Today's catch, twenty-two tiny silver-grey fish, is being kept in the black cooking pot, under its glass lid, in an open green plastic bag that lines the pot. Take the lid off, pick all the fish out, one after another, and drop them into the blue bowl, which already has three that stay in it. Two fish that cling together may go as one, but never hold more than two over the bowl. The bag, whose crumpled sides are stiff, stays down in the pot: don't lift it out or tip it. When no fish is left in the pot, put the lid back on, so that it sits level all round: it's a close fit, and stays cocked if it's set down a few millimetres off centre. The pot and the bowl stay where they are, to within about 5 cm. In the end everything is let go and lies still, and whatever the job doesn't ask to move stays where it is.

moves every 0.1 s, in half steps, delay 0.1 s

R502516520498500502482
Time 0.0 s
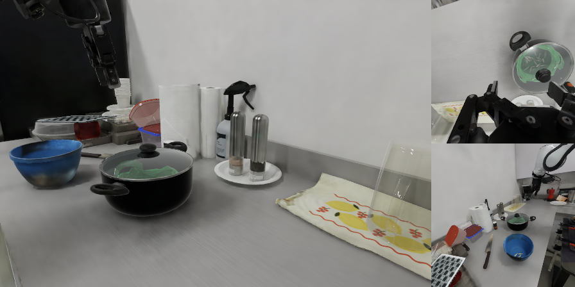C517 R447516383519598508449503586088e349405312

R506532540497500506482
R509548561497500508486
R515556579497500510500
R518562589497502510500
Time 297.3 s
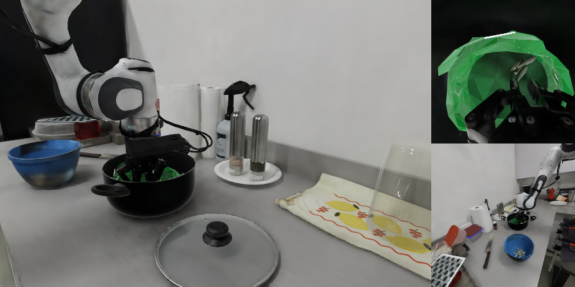C517 R451589411500600499420499441023e408439347

R500514502
R500512502
R500510502
R500510502
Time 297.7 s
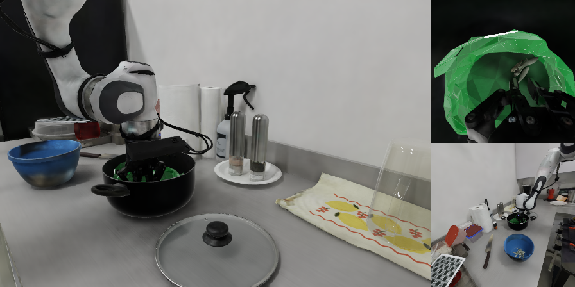C517 R451591411500600499420499440023e408440348

R502508496
R505504491
R507502487
R508502485
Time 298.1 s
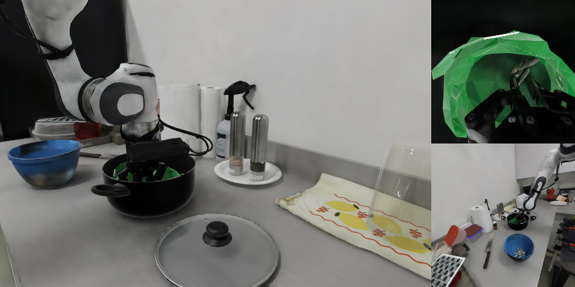C517 R451591411500600499420500440023e408440348

R506502485
R504502485
R503504490
R503508492
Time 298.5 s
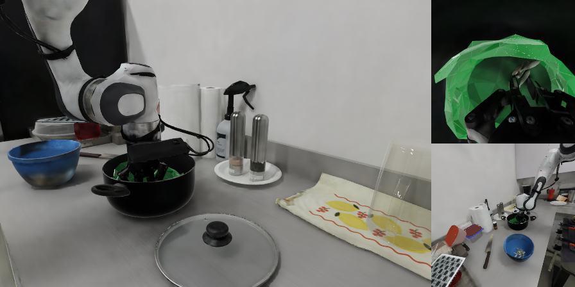C517 R452591410500600499419500441023e409440348

R503508492500502502476
R501508492500500502476
R501508494500500502480
R499508494500500502491
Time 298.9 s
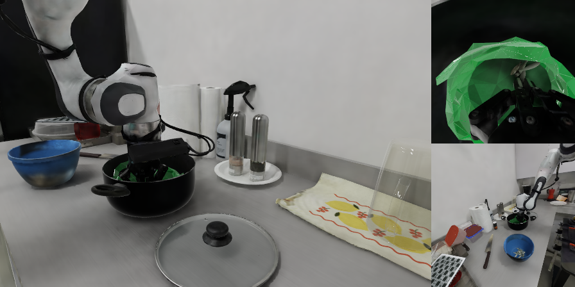C517 R452591410500600499419500441006e409440348

R498486496500500502494
R498464496500500502494
R490440503500500502494
R481416510
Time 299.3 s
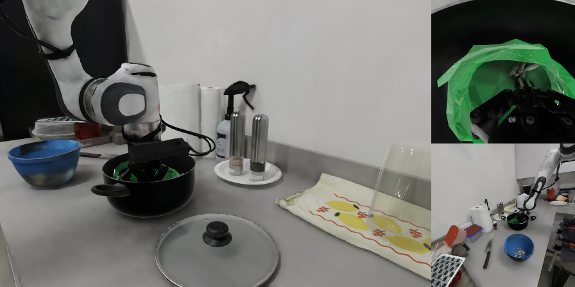C517 R453590410501600500419501441006e408439347

R462392518
R444378520
R432370522
R426368518
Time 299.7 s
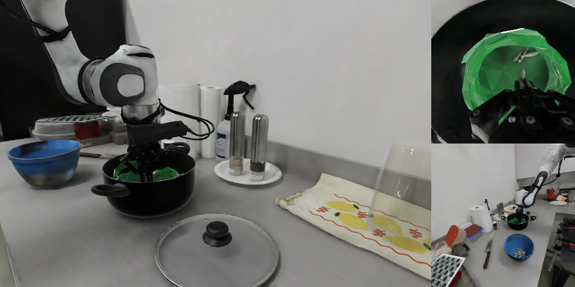C517 R452579415501600501420502441006e404434345

R431378512
R436390505
R451424493
R462452486496504504495
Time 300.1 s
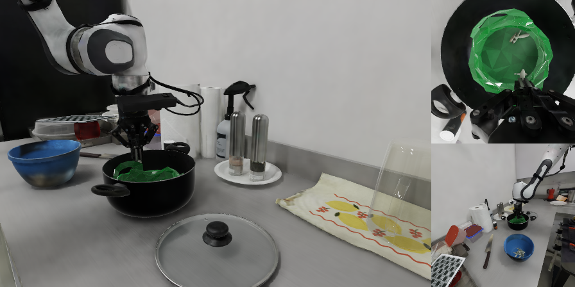C517 R444562421502600501420502440006e396425343

R472474481496504504495
R476486483498504504495
R476488484499504506495
R479486488498504504495
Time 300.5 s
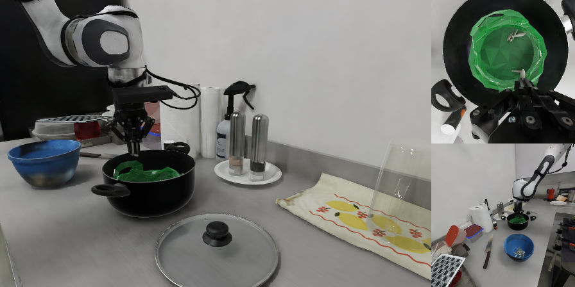C517 R443561420501600500420501440006e393423341

R481484490
R487486493
R491490495
R498496496
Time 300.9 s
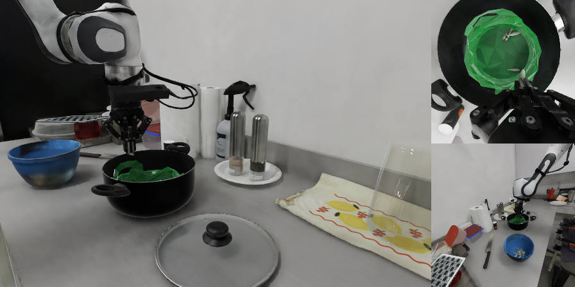C517 R441559419500600500419500441006e392422341

hold
R502504502
R502504504
R502504504
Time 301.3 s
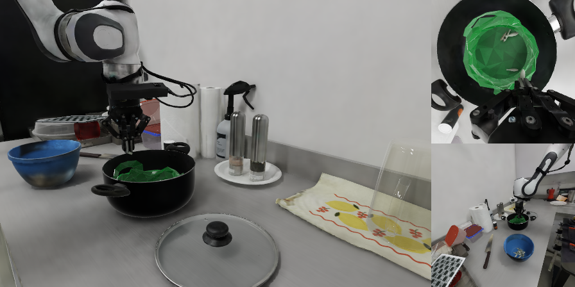C517 R440559418500600499419500441006e391421341

R502504504
R502504504
R502504504
R502504504
R502504504
R477504513500502500495
R452502523500504500495
R427502532500508500495
R411500536500510500495
R405498535500510498495
R405494533502512498495
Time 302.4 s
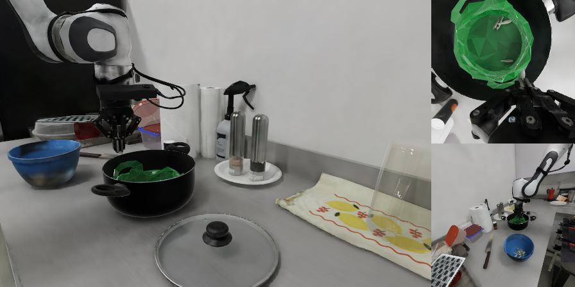C517 R429560423498600499417498444006e389421343

R409492528502512496495
R410490526504512496495
R410488526504512496495
R410488526504514496495
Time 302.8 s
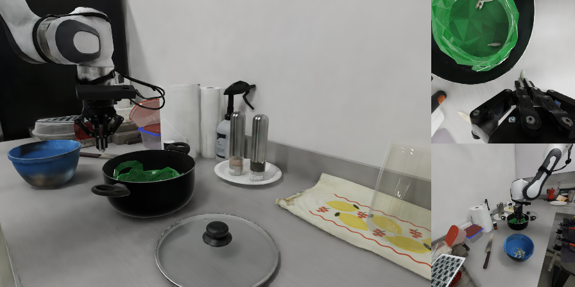C517 R415561428497600498415497448006e386420345

R410486528504514496495
R410486528503514494495
R410488528503512494495
R410488528504512496495
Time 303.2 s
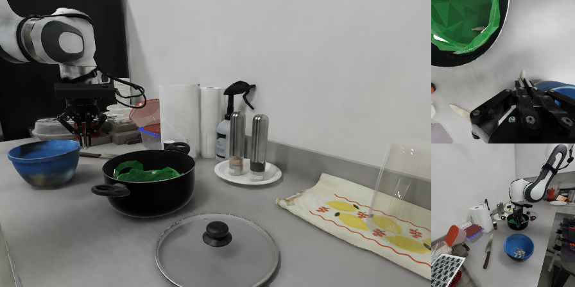C517 R402561433498600498412497452006e382419348

R412490528504512496495
R414490527504512496495
R416498527503512494495
R417506529503512494495
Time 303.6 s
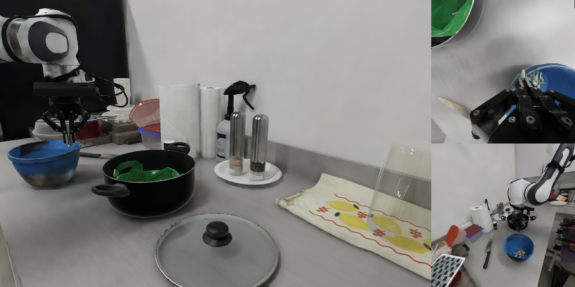C517 R390560437497600498410497456006e378419350

R422524527503512494495
R429542528504512496495
R442566524504512496495
R454582523504512496495
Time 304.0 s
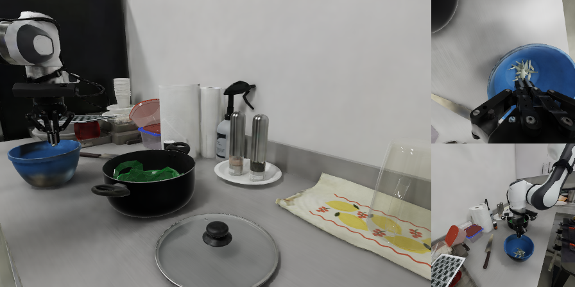C517 R375564441498600499408498462006e375421355

R468592522502510496495
R475594525502510498495
R489566525504508498495
R498538522504504498495
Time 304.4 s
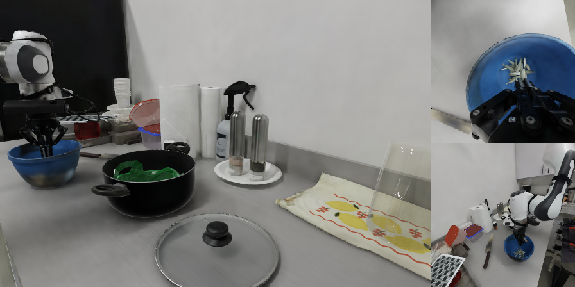C517 R370574441498600498406497466006e376425362

R514490517504504496520
R525454511505506493520
R538428502505508491518
R547410489503508492508
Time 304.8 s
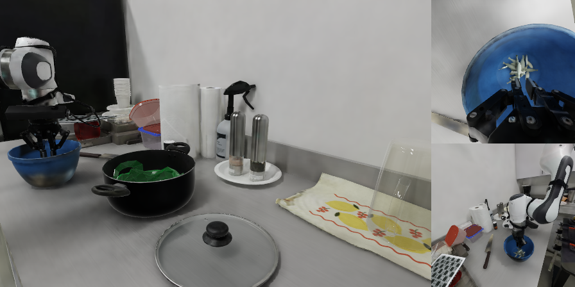C517 R371576444498600499405498468021e377427364

R555408474501508494500
R562414461499506494500
R573432450499506494500
R579448445497506494500
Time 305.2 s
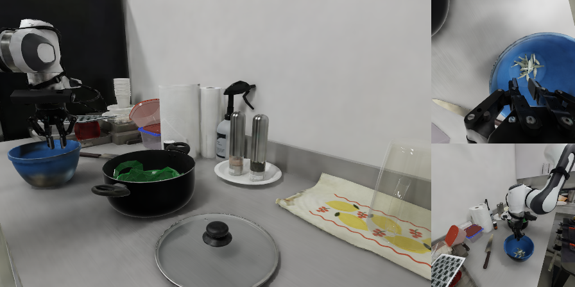C517 R379565444500600501404501473026e375421357

R582466443498506496500
R582478445500504496500
R585486446500504496500
R585490446500504496500
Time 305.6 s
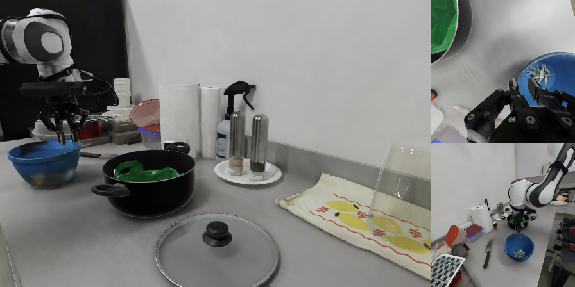C517 R392560437502600500403502477026e376418351

R587490450502506496500
R587490452501506494500
R588490454501504494500
R588490456503504494500
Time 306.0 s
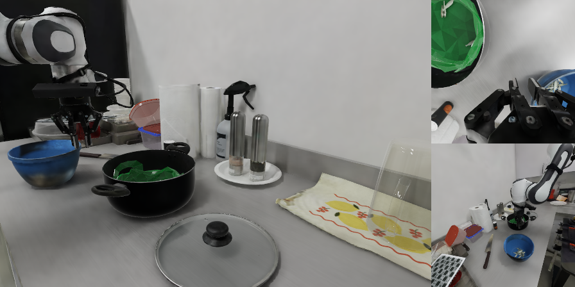C517 R407561430503600499402503482026e379418347

R588490456503504494500
R590490458503504494500
R590490458503504494500
R590490462503504494500
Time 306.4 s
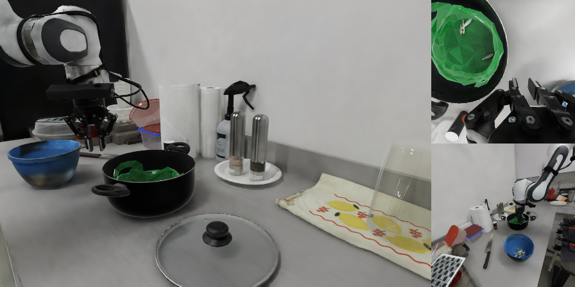C517 R419561423505600498401504486026e381417345

R591490464505504493500
R593490468505504493500
R593494468504504496500
R593500470504504496500
